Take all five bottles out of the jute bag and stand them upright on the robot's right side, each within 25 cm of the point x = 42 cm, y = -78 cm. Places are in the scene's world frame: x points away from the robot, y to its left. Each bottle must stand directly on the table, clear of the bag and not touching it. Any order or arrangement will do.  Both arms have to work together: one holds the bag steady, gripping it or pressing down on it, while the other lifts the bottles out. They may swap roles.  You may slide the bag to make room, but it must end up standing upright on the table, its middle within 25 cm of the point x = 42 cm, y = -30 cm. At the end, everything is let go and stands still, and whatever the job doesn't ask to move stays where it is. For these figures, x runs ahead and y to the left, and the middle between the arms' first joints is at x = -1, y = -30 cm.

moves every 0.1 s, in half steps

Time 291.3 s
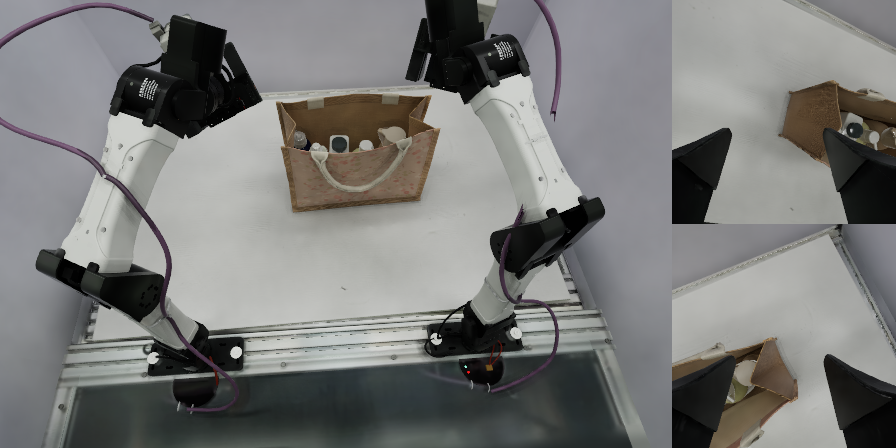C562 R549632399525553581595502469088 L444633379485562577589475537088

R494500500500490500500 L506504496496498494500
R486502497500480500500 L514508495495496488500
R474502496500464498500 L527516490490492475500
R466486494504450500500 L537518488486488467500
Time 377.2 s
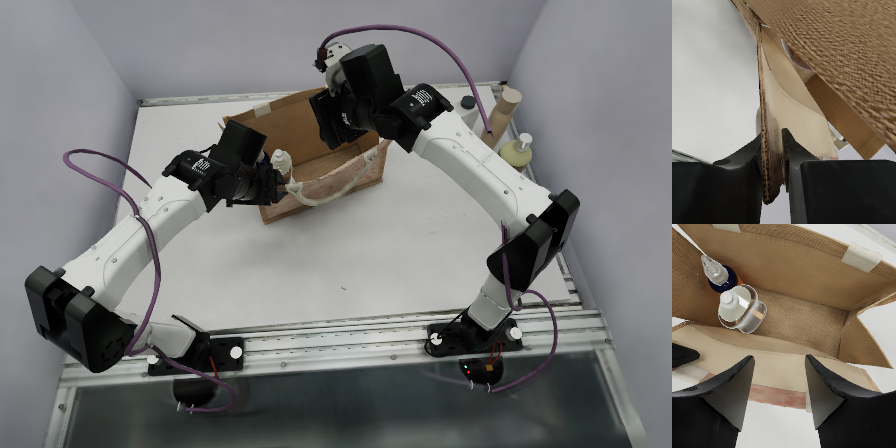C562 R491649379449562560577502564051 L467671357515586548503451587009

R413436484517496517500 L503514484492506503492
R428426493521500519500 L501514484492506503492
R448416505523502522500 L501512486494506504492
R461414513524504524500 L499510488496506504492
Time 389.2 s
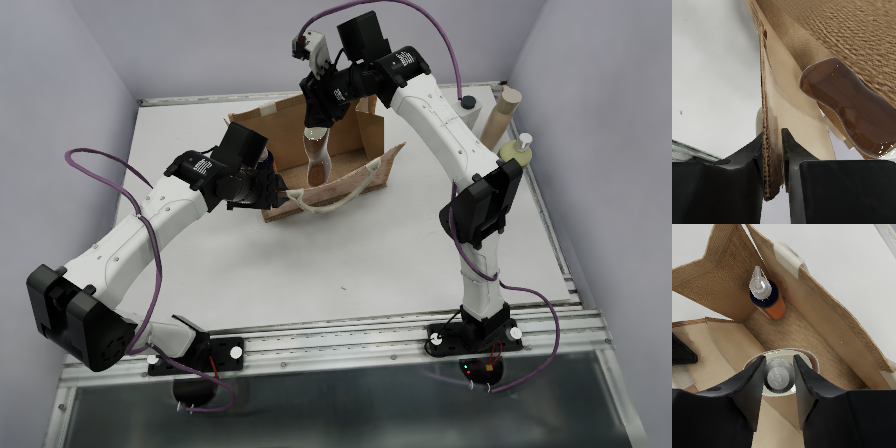C562 R482648389422557526539511592029 L467673355517588544507455589009

R556170470561522576490 L502498504
R545188479563520572490 L502498504
R539208487566518568490 L502498504
R527232492566512563490
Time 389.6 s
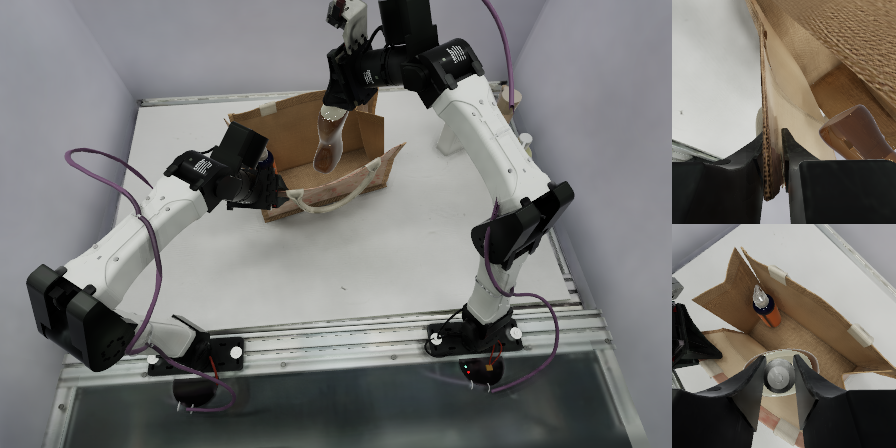C562 R492630385422547542553512584029 L467673355517588544507455589009

R519250491564508558490
R507268490565500554490
R497278490565494550490
R493282487565490550490
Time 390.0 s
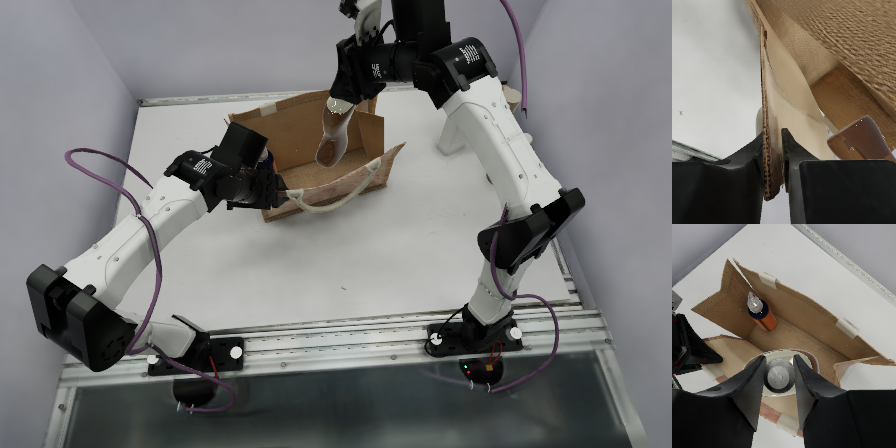C562 R495627386425545548558513580029 L467673355517588544507454589009

R491284487567488549490
R489284487567488549490
R489284485567488549490
R489288485567488547490
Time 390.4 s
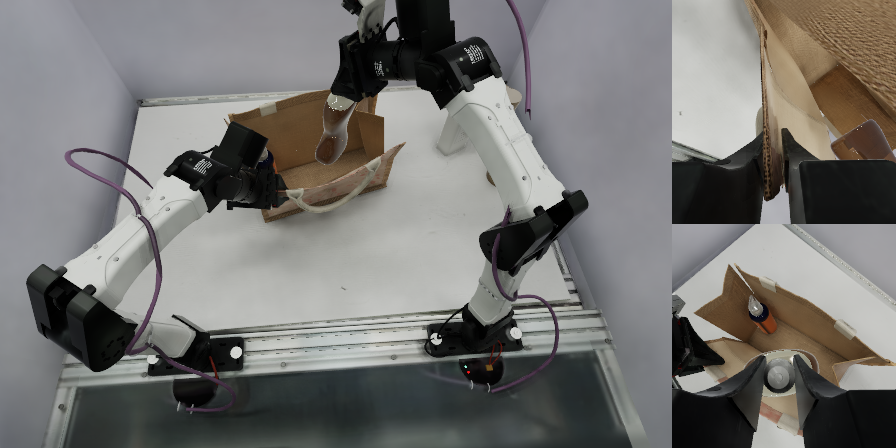C562 R496623385424541549559513580029 L467673355516588544507454589009

R487302489563488544490
R482332497558488538490
R479374511548490531490
R476420526537494522490
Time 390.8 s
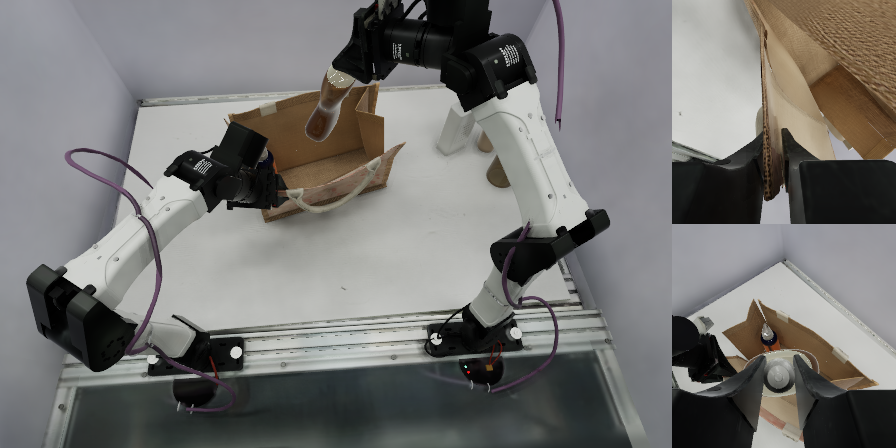C562 R496605380417523550553507585029 L467673355516588544507454589009

R478454537525500514490
R481468539521502511490
R483472539519504509490
R486474535517504509490
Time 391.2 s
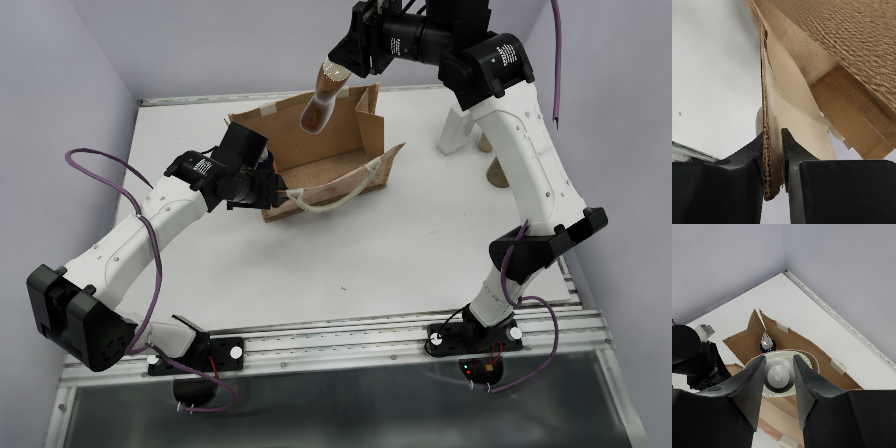C562 R494603382415519550552505586029 L467673355516588544507454589009

R490476527516504507490
R495474518514504507490
R499474510512504505490
R502478506510502505490
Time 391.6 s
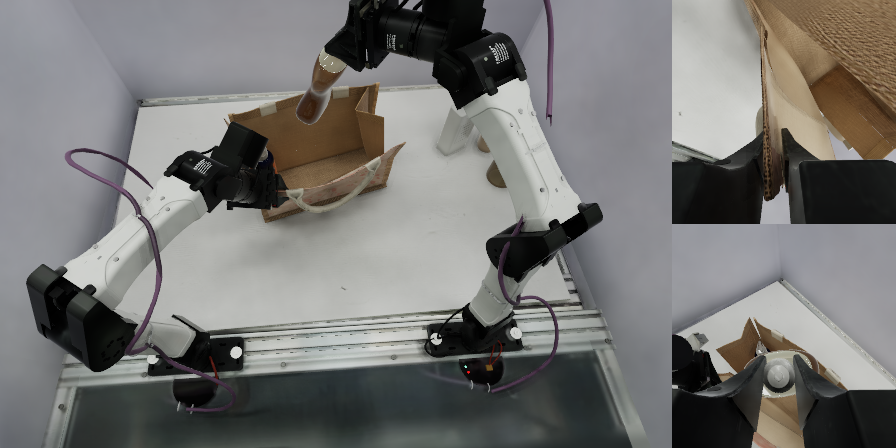C562 R493601385416515552553502585029 L467673355516588544507454589009

R502486502506502502490
R502492498
hold
R502500496
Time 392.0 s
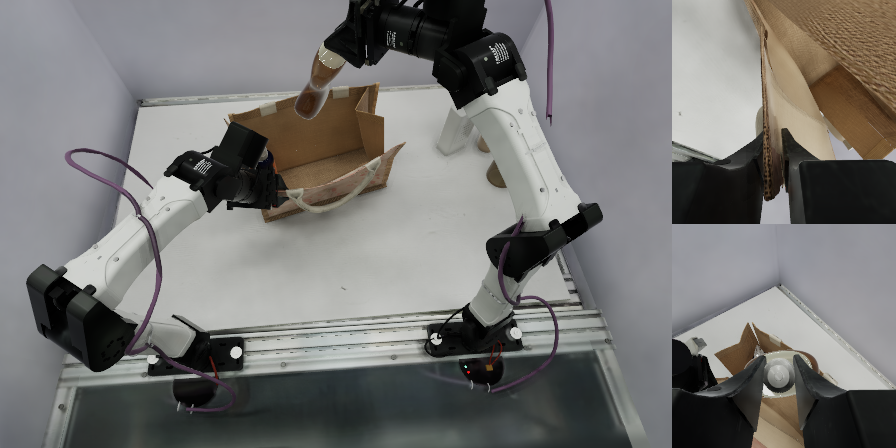C562 R493600385416513552553501585029 L467673355516588544507454589009

R502502496
R500502496
R500502496
R500502496
R500502496
R500502496
R500502496
R500502496
R526502502500508500490
R550502505500518500490
R591498514500534500490
R629484521504548502490
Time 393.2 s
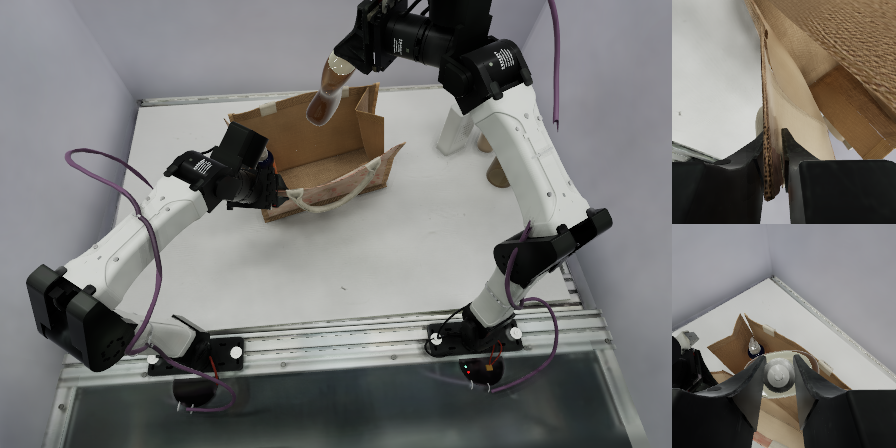C562 R500604386420516558559502581029 L467673355516588544507454589008

R661472527508560503490
R674472530508566503490
R676476532506568504490
R674486538504570504490
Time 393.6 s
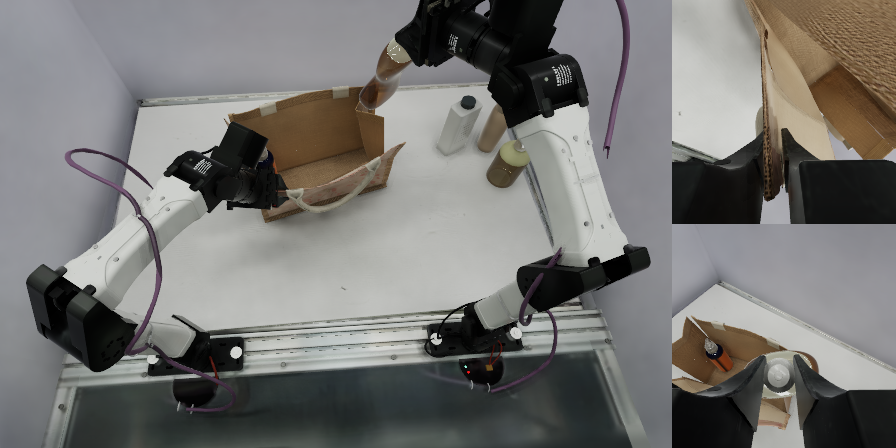C562 R526600389443514581582499558029 L467673355516588544506454589008

R670502539500570504490
R670510541498570502490
R668532539492566501490
R666546533490562501490
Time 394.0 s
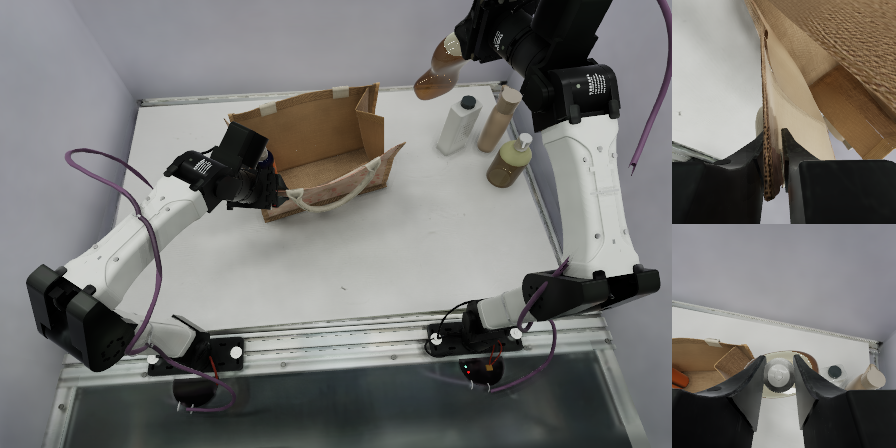C562 R552603395474516595596499527029 L467673355516588544506454589008

R647582526480552499490
R625606518474542498490
R589630512470528498490
R566646506466516498490
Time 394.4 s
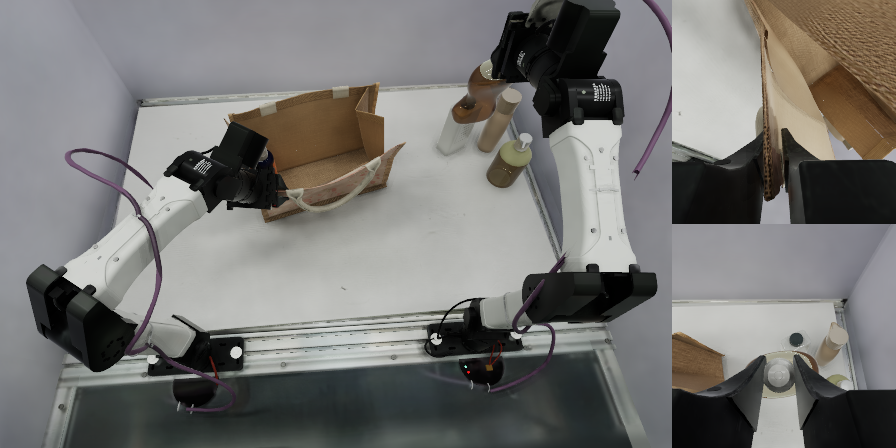C562 R571620397495531595600499505029 L467673355516588544506454589008

R546652503468508498490
R536646502472504498490
R528638504482502499490
R520632503488500499490
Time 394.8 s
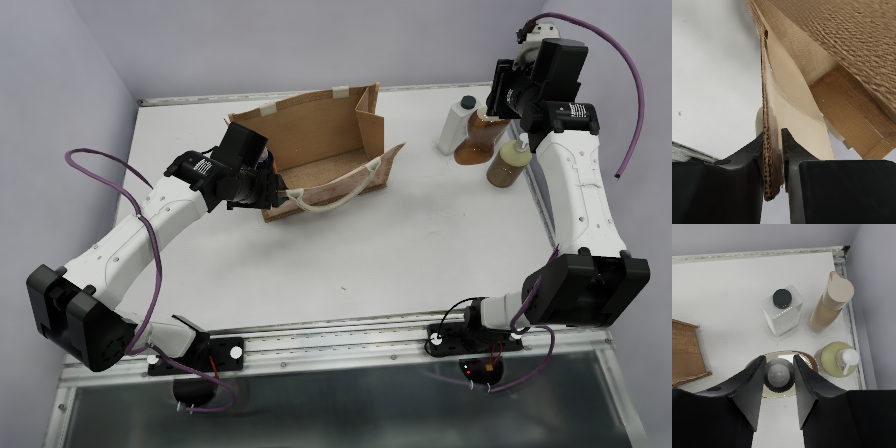C562 R578647397500549587600499500029 L467673355516588544506454589008

R510626505
R504622506
R501602510508496499490
R501584514510496499490
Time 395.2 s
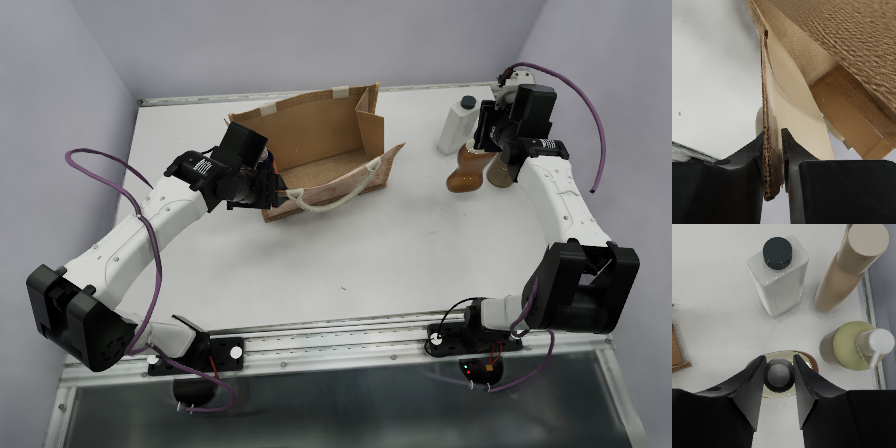C562 R578670395500554584600499500029 L467673355516588544506454589008

R501546518512498499490
R501526520514498499490
R503514516510498499490
R501518512506498498490
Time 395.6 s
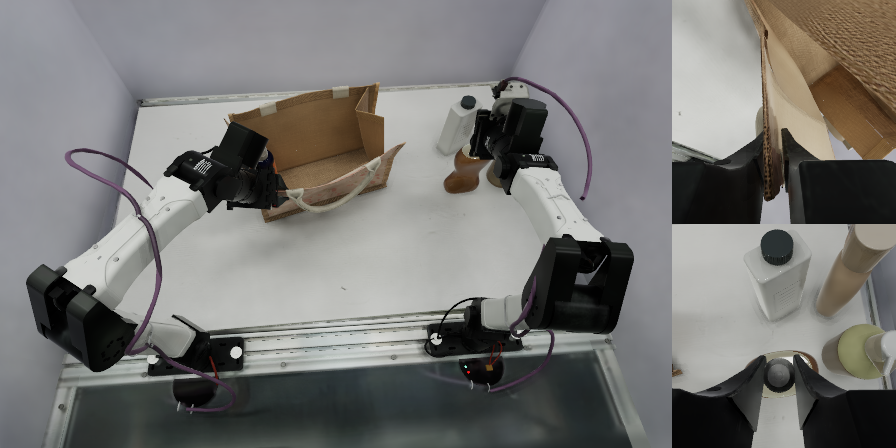C562 R578674396500548587600499501029 L467673355516588544506454589008

R502518506500498500524
R500518504498498500524
R500516502496498500523
R500530494490498501500
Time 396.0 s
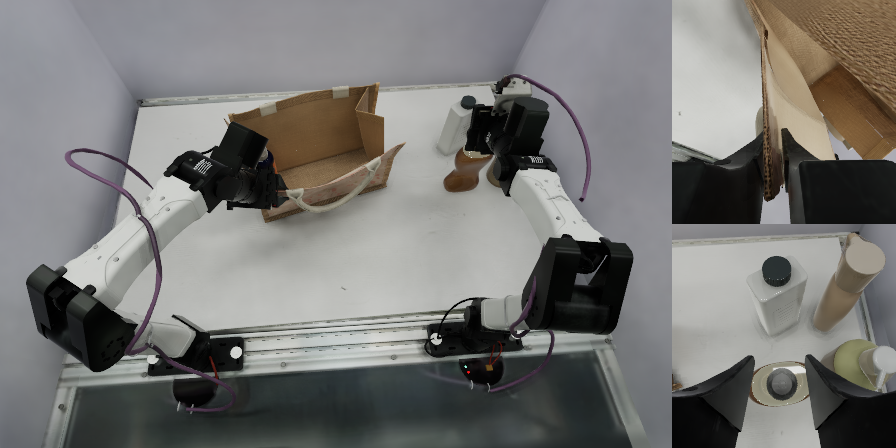C562 R579670399500541591600498501051 L467673355516588544506454589008

R499546486482498501500
R499552482478498503500
R499554482478498503500
R499554482478500503500
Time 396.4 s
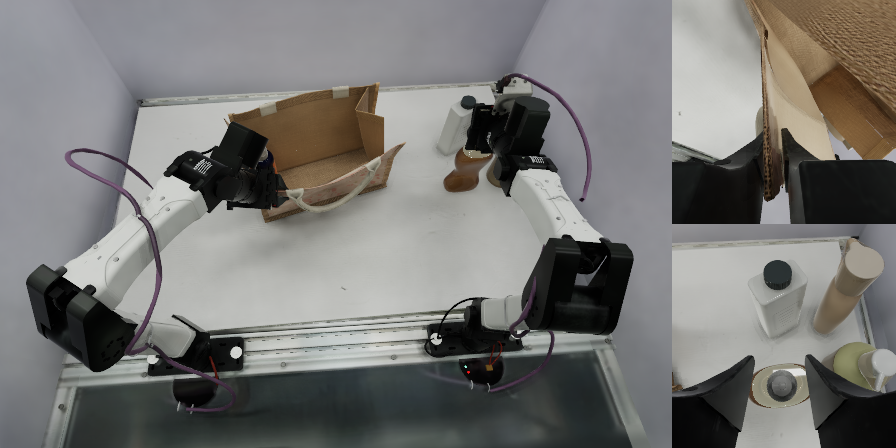C562 R579670399500541591600498501051 L467673355516588544506454589008

R499550484480500503500
R499544486482500501500
R499532488488500501500
R499518492492500499500
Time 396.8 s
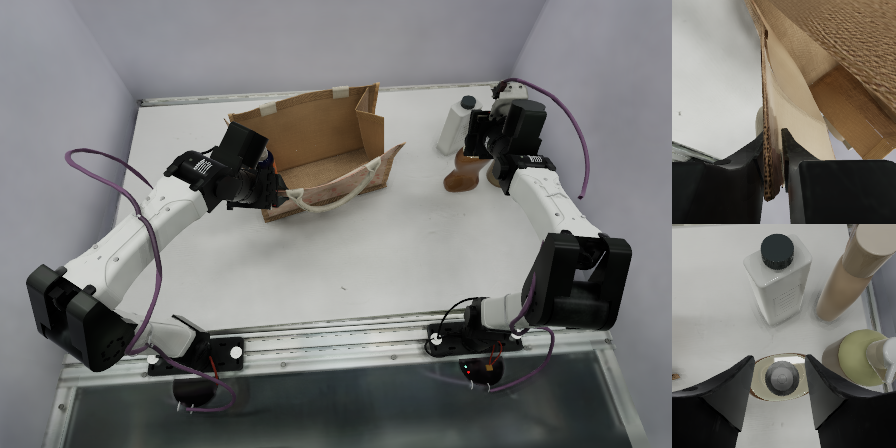C562 R578675397499547588600499501051 L467673355516588544506454589008

R500508496
R500504498
hold
hold
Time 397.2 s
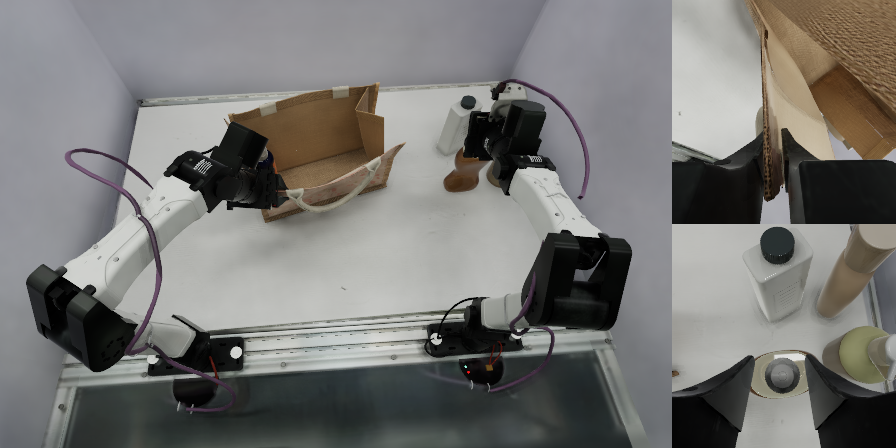C562 R578676397499549587600499502051 L467673355516588544506454589008

hold
R500484498
R500470496
R498436494
R497404492
R488352495506498502500
R480318499510498503500
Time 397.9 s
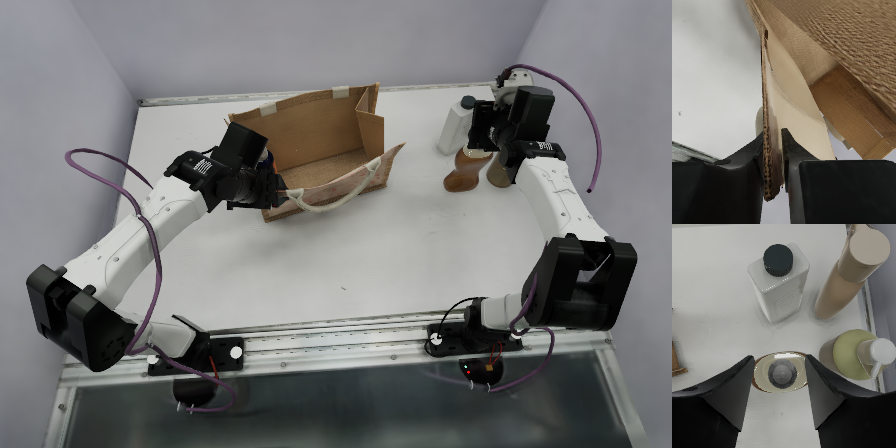C562 R578666397499550587600498502051 L467673355516588544506454589008

R460304499510492503500
R442312496506486504500
R396368497500468506500
R364424499492452505500
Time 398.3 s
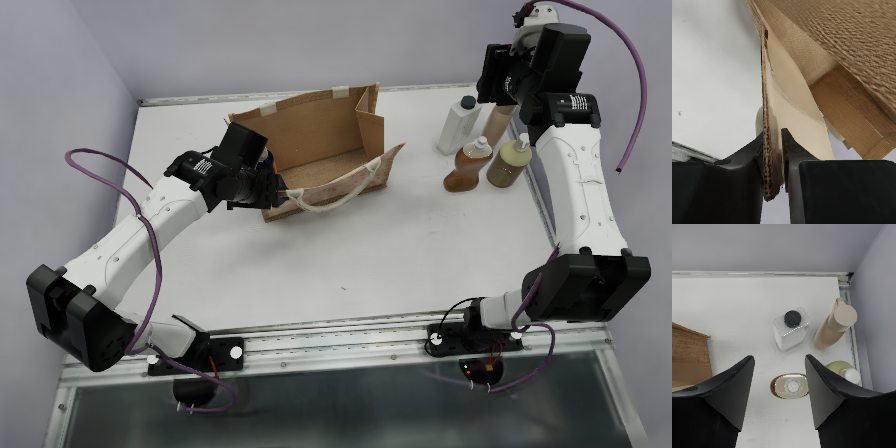C562 R570635400492541591599498510051 L467673355516588544506454589008

R336482499488438505500
R324500500490430503500
R319496502498426504500
R319484502504424504500
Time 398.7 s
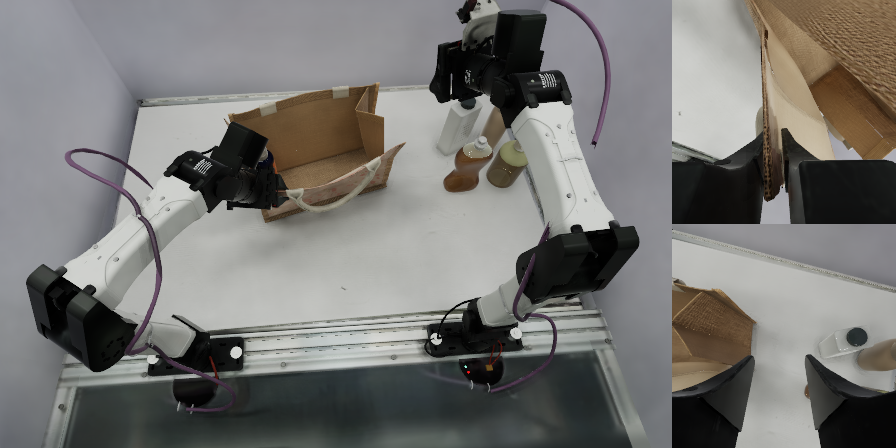C562 R545637402463547580591502541051 L467673355516588544506454589008

R317474502510424505500
R316470500512422505500
R312476488510424505500
R311480479510424505500
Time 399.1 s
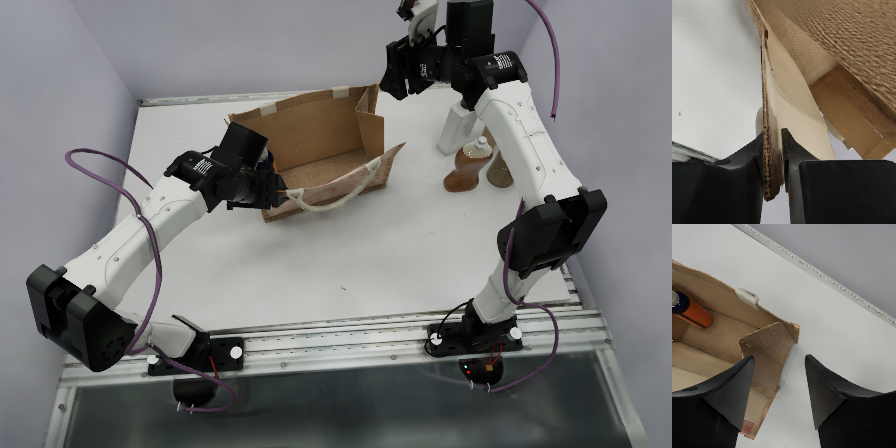C562 R519638404436545563571502571051 L467673355516588544506454589008

R312490461506428504500
R317496448504432504500
R322502436504436504500
R326506428502440504500
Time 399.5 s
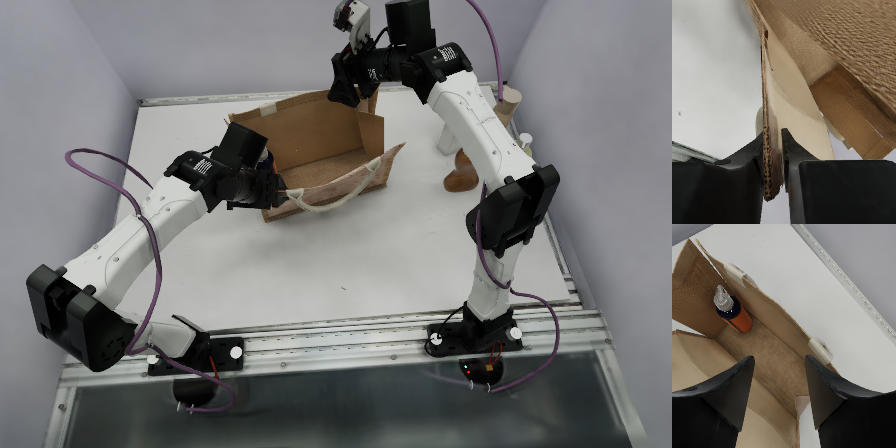C562 R491641399419544539545502589051 L467673355516588544506454589008

R338518431502446502500
R348528436502452502500
R375552450500464500500
R394566463500476498500
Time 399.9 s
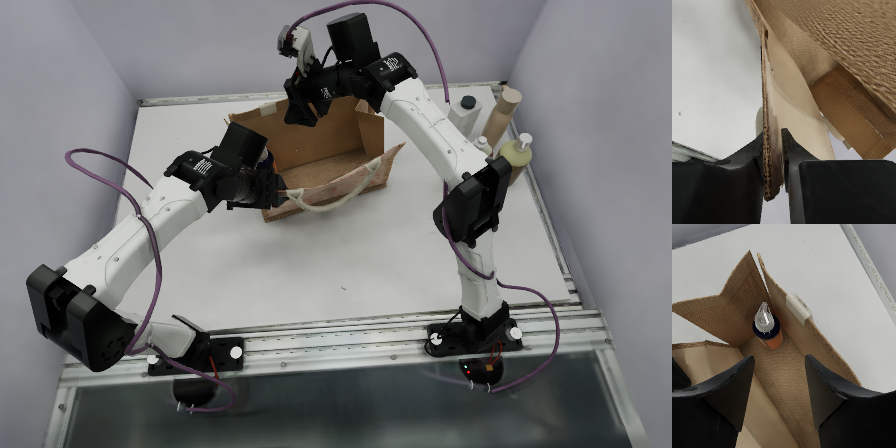C562 R469650391414546520524503597051 L467673355516588544506454589008

R413574476502486498500
R421578487506492500500
R430578495506496500500
R436570502508498503500
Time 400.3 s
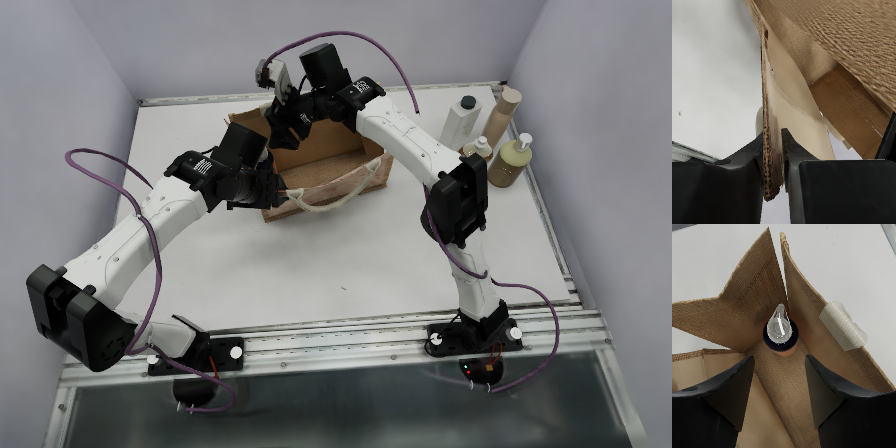C562 R460663388414550515519504598051 L467673355516588544506454589008

R445548506508500505500
R454530505508500505500
R464506504508500507500
R474494500506500506500
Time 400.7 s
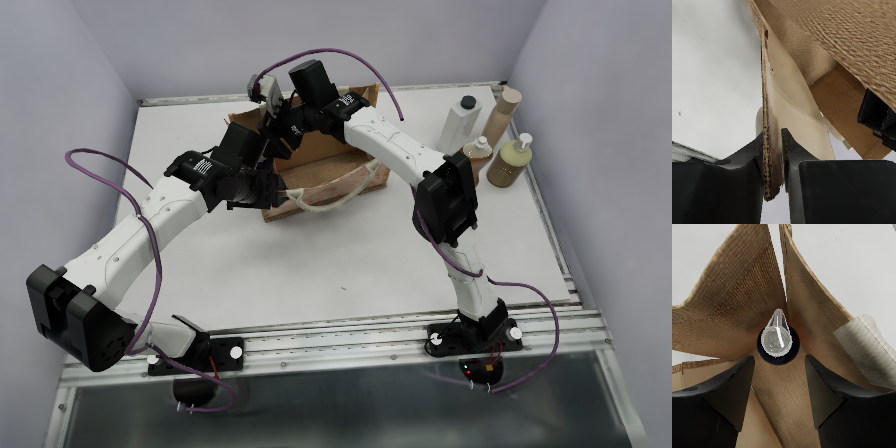C562 R455672389415551515519503598051 L467673355516588544506454589008

R480486499506500506500
R482486497504500506500
R484488495
R484490493
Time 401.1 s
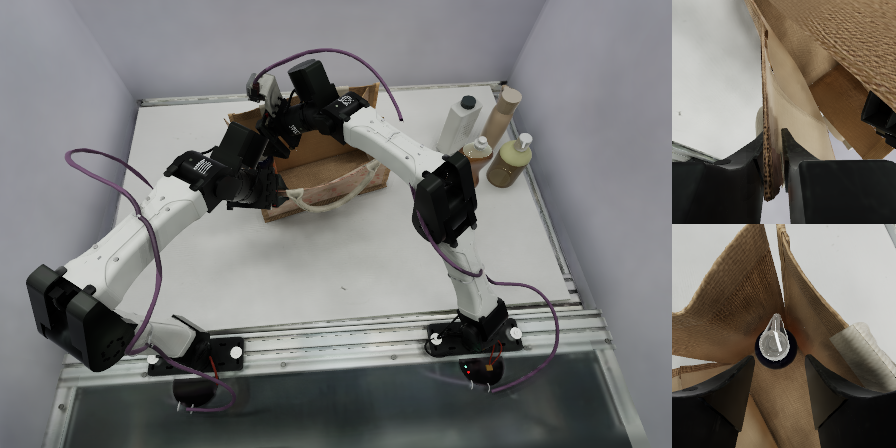C562 R454672389414549516519501598051 L467673355516588544506454589008

R486492493
R490494493
R496494498
hold
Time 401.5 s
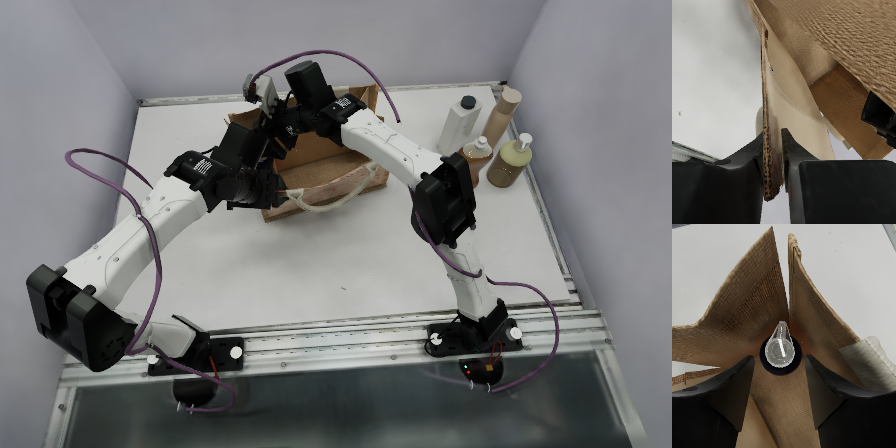C562 R452671388414548516518501598051 L467673355516588544506454589008

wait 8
R494508502
R488516503
R478532505
R468550504
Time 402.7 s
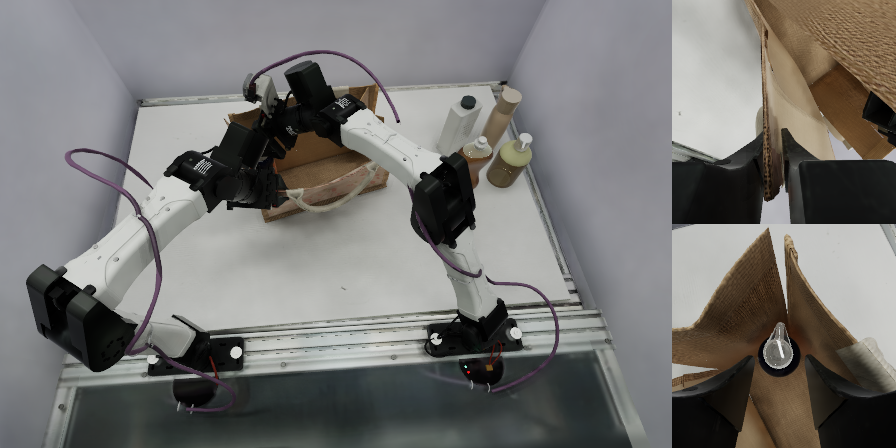C562 R451672389414547516519501598051 L467673355516588544506454589008

R468558502
R474558498
R482546495
R488534497
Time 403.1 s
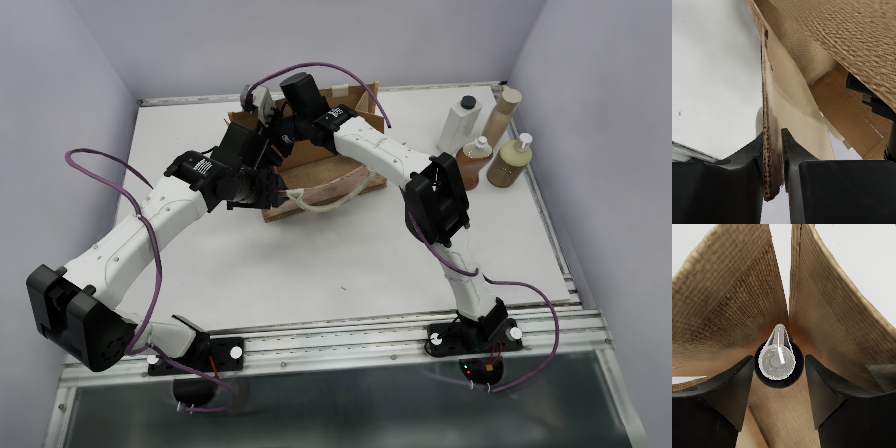C562 R449679389414548516519501598051 L467673355516588544506454589008

R490522499502500500484
R490516497500500500484
R490512497500500500488
R494518496
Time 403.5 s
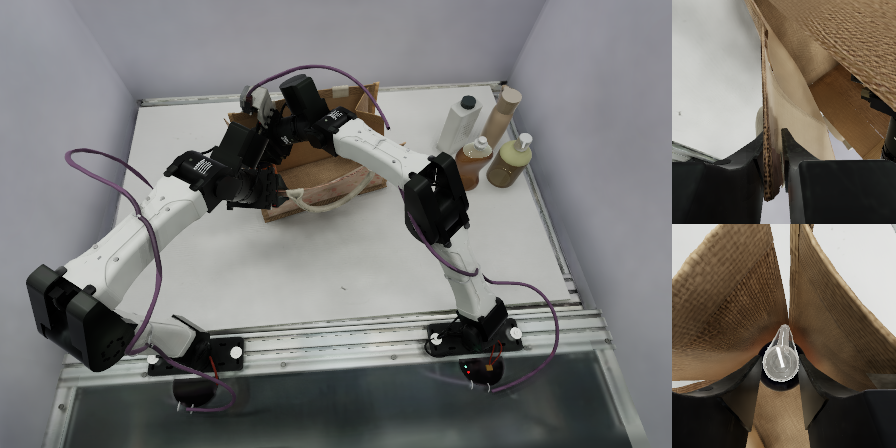C562 R448679389413547516519501598036 L467673355516588544506454589008

R496518498
R496518498
R496518498
R498518498498500498494
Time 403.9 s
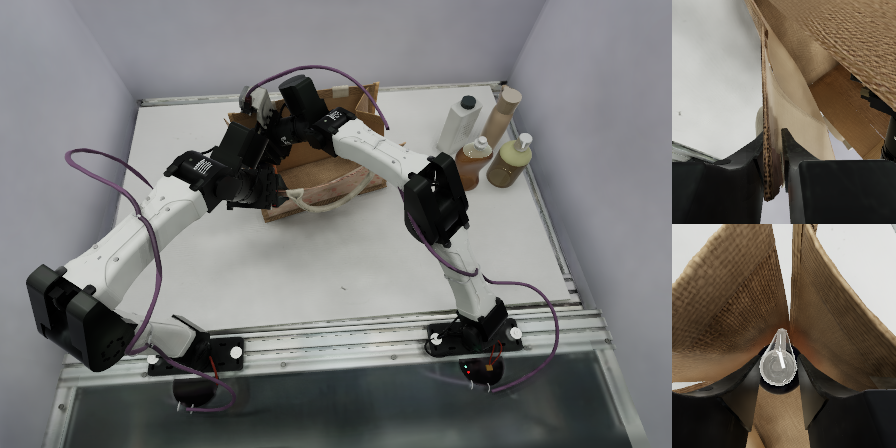C562 R448679389413547516519501598036 L467673355516588544506454589008

R500518498498500498494
R500518498498500498491
R504518498498500496494
R504518498496500496489
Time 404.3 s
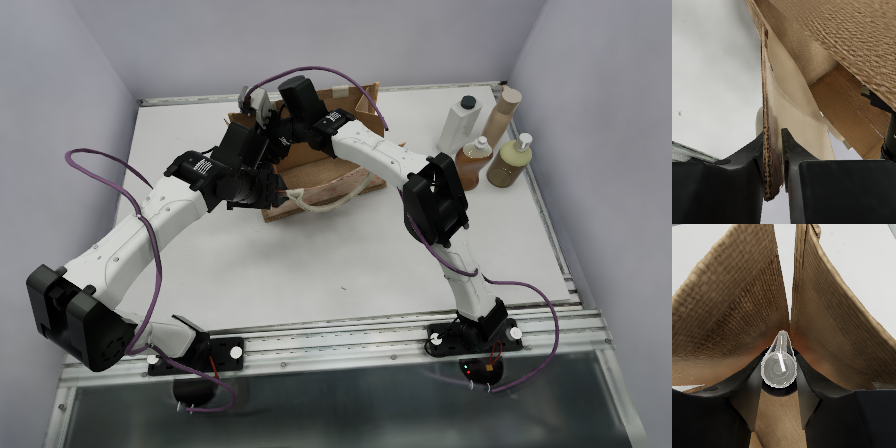C562 R447679389413546517519500598032 L467673355516588544506454589008

R504518496496500496489
R504518496496500496469
R504518496496500496469
R504518496496500496469
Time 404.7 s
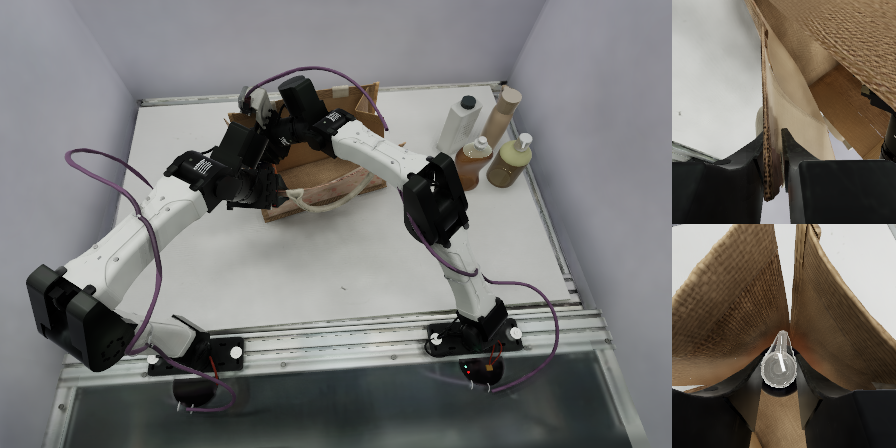C562 R447679389412545517519500598032 L467673355516588544506454589008

R504518496496500496490
R506518496496500496490
R506518496496500496490
R506518496496500496490
R506518496496500494490
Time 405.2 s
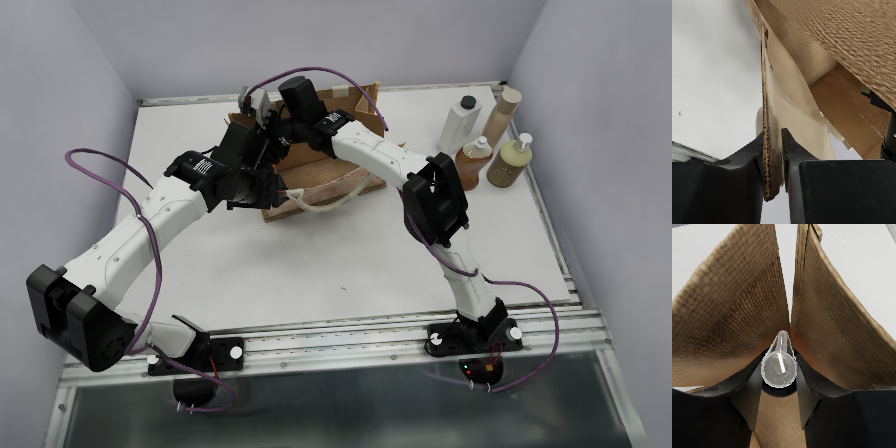C562 R446679389412545516518500598031 L467673355516588544506454589008

R508518497496500494490
R508518497494500494490
R508518497496500494490
R506518496496500494490
R506516496496500494490
R506516496496500494490
R506516496496500494490
R504508498498500496490
R502500498498500500490
R502484500
R500470498498500502490
R510446501
R520420503
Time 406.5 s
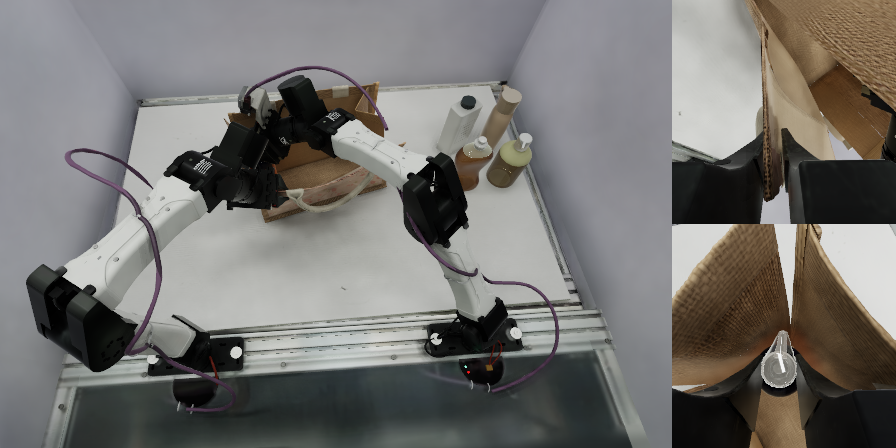C562 R447679389413547516519501598031 L467673355516588544507454589008

R538392507
R549362509501500508490
R559332514507500513490
R565302520513502521490
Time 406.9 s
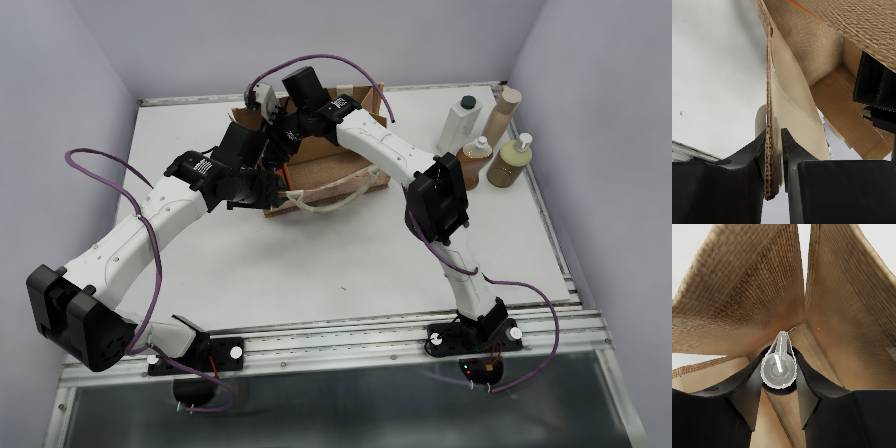C562 R455678388419557513522508597031 L467673355517588544508454588008

R561270520522502530490
R555250512528502536490
R558230498533506542490
R565212486537510549490
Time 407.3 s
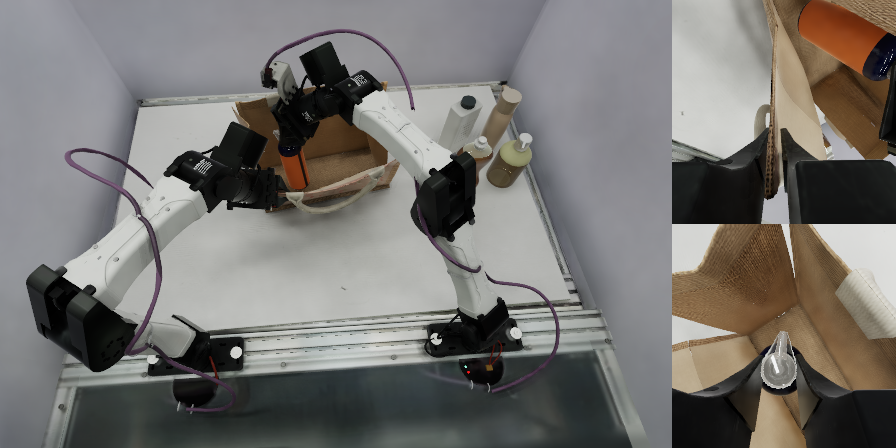C562 R465669392422560517528510595031 L467673355517588544508454588007

R574190477543518553490
R582174473544526557490
R584174473548532557490
R586186476548534557490
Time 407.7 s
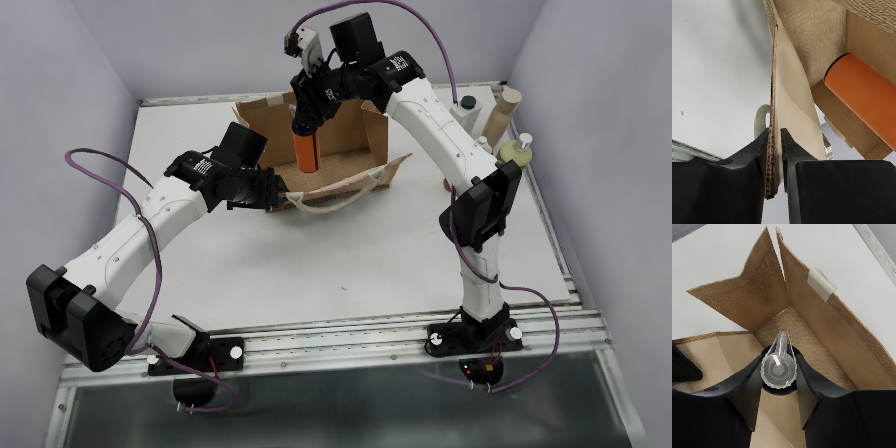C562 R477645389420552530539508592031 L467673355517588544508454589007

R580214479547532553490
R575234483545530551490
R563262484541526547490
R553274481541520545490
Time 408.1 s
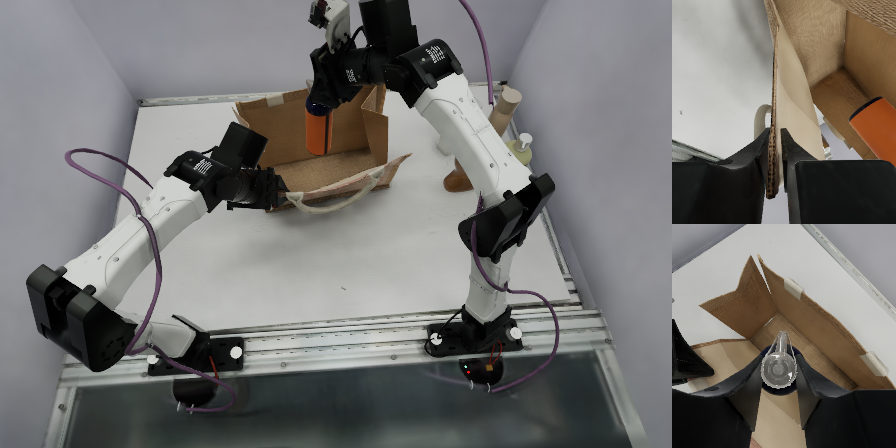C562 R485632389423546544552507585031 L467673355517588544507454589007

R542286477543514543490
R532290474545508541490
R526296472546504539490
R524300472546500539490
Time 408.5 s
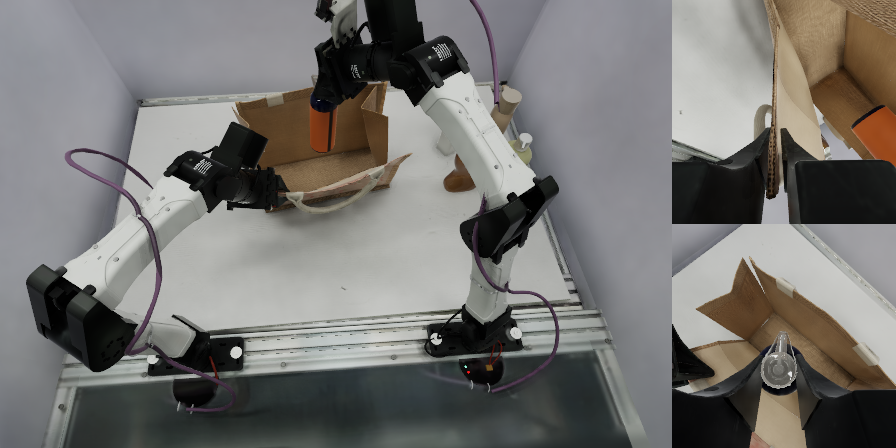C562 R487630390425546547556508582031 L467673355517588544507454589007

R522302471546500539490
R520308473546500539490
R518316475546498537490
R514334475542498535490
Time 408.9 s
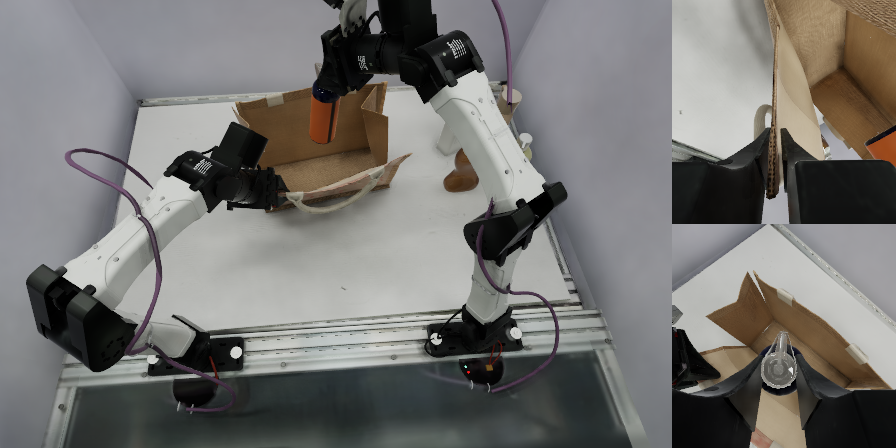C562 R489620388423539551557507582031 L467673355517588544507454589007

R505364482538496529490
R496410496529496520490
R489456509517498511490
R484494523508500505490
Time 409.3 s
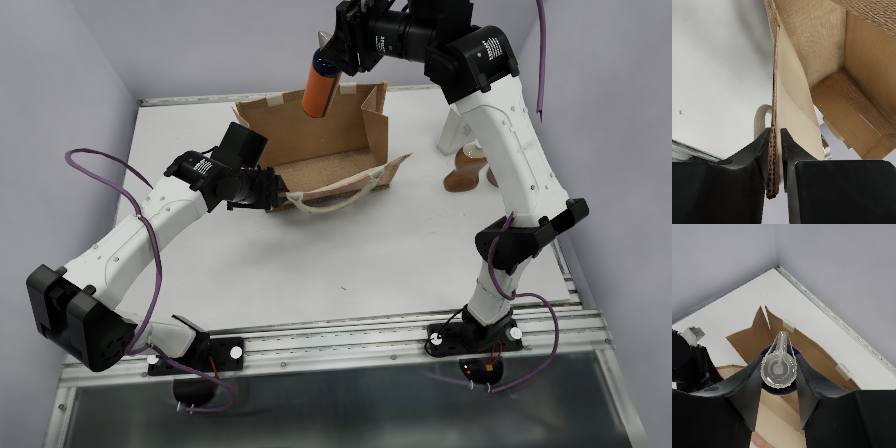C562 R491604384418523553555501584031 L467673355517588544507454589007

R486514525
R488518523
R489522519
R491522515
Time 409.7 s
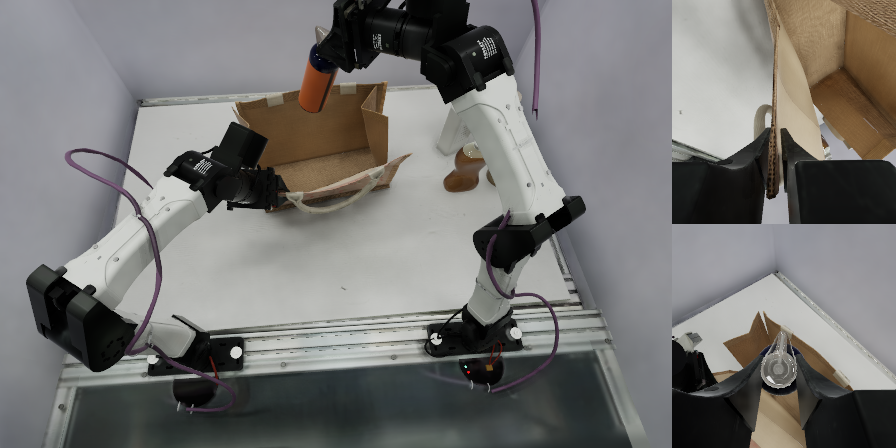C562 R490604386418521554555501584031 L467673355517588544507454589007

R495518510
R500512504
R502504498
R504502498
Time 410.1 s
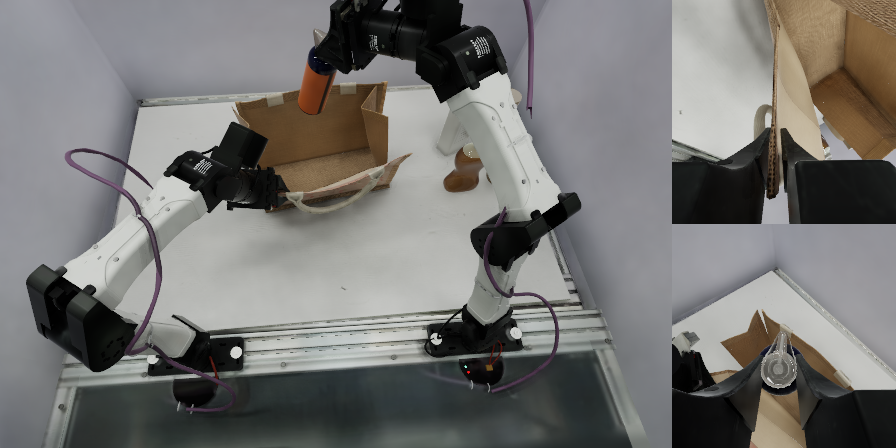C562 R489606387418522554555501583031 L467673355517588544507454589007

R504500498
R502498496
R502498496
R502498496
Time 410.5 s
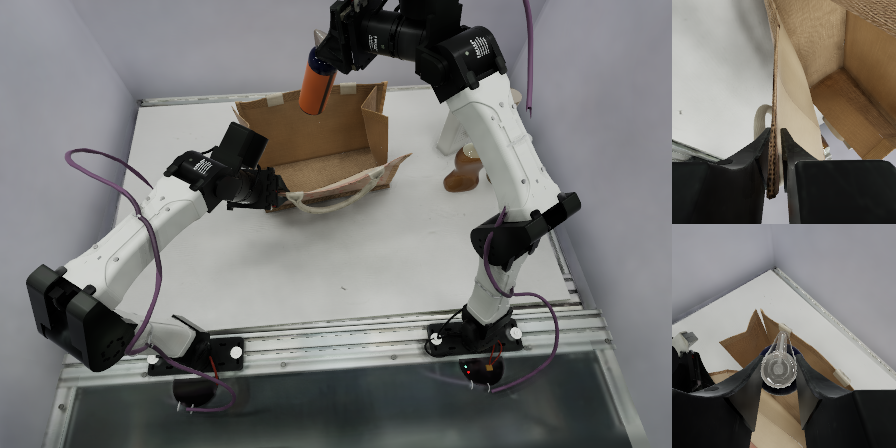C562 R489606387419523554556501583031 L467673355517588544507454589007

R502498496
R502498496
R502498494
R502498496
R527488492500508500490
R553474485502516500490
R598464476502532500490
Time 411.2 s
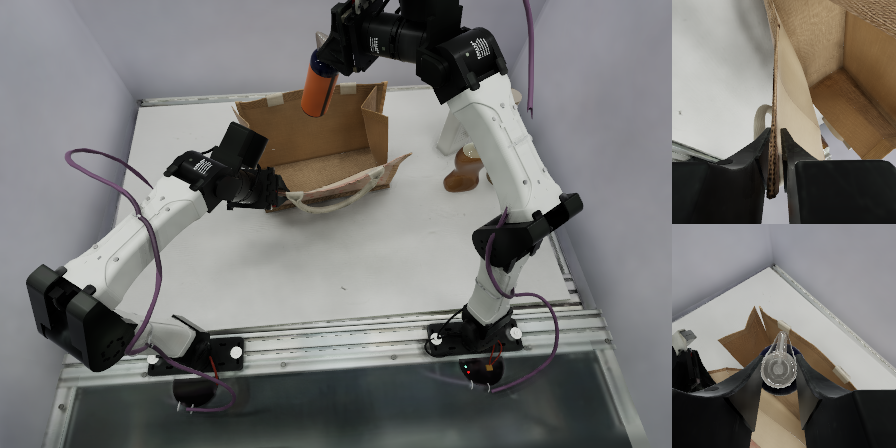C562 R491607387420524556558501582031 L467673355517588544506454589007

R636452469502544502490
R671454463504558502490
R687464462504564502490
R689486466500568502490
